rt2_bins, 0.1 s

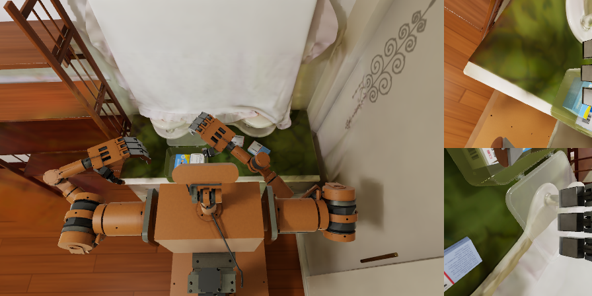R 465 60 137, 15 16 -98, -99 -1 -16, 76, tips -130 -44 139, -179 -130 130, -157 -161 128, -131 -185 115. L 300 427 151, -21 9 -97, 94 -25 -23, 115, tips -132 40 142, -207 171 112, -182 200 111, -151 224 101. Camera -197 -43 1270, 48 1 -87, -2 -100 -2

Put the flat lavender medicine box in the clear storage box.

0 131 117 127 131 134 110 70 128 129 129 122 124 127 122 124 127 123 124 127 128 128 128 128 128 128 15 128 128 128 128 128 128 128 128 128 128 128 128
